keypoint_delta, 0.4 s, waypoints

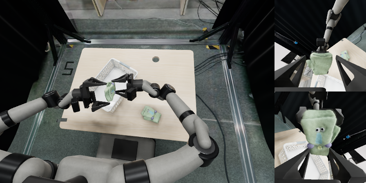R -166 585 266, -100 -1 -1, 0 -74 67, 54. L -186 531 208, 100 0 -1, -1 72 -69, 89. Base. Camera 801, -9 92 37, 100 10 0

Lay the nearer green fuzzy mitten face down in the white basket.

R500500500500469527500531472 L507499499500471529500530472 B500500500
